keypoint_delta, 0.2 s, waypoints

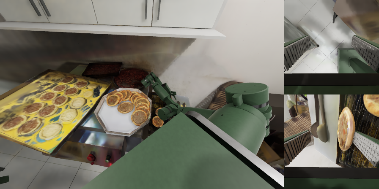R 284 702 614, 57 82 -4, -81 57 12, 85. L -580 524 6, -16 95 26, 81 -2 59, 85. Base. Head -36 45. Camera 792, 0 71 71, 100 0 0

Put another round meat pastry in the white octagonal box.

R504500502498501506504497493 L500500500499500500500501500 B500500500
